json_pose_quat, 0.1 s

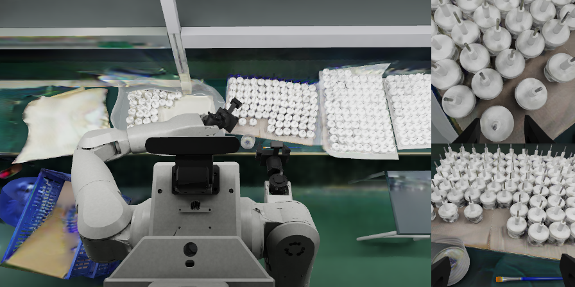R 365 -270 125, 91 -1 -42, -1 -100 0, 89. L 512 -117 76, 47 -44 -77, -68 -74 1, 35. Camera -31 -48 1257, 34 1 -94, -1 -100 -1
{"right": {"position": [0.365, -0.270, 0.125], "rotation": [0.005, 0.841, -0.006, 0.541], "gripper": 0.089}, "left": {"position": [0.512, -0.117, 0.076], "rotation": [0.130, 0.876, -0.339, 0.317], "gripper": 0.035}}

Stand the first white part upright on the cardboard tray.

{"left": {"position": [0.502, -0.102, 0.122], "rotation": [0.122, 0.878, -0.337, 0.319], "gripper": 0.055}}
